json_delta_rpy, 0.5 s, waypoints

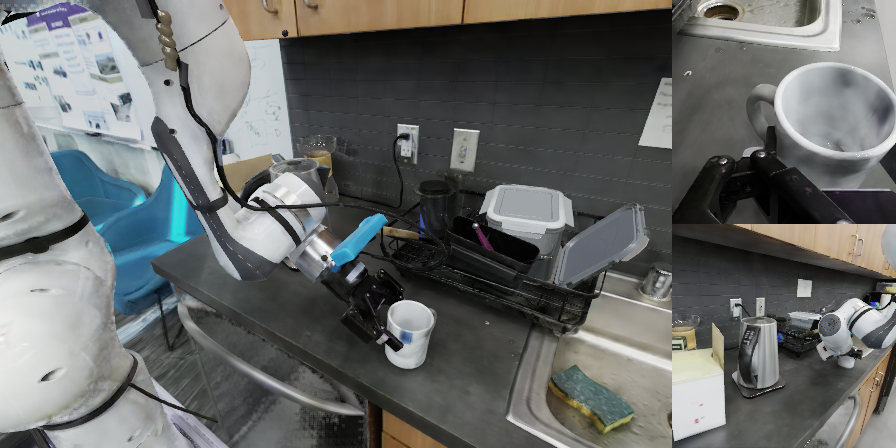R 356 -242 56, 6 -83 -56, -100 -9 3, 73. Camera -56 -413 500, 71 52 -47, 56 -82 -6

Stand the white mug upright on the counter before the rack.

{"arm": {"position": {"x": 12.9, "y": -8.0, "z": -1.2}, "rotation": {"roll": -3.1, "pitch": -1.7, "yaw": 0.0}, "grip": 0.37}}
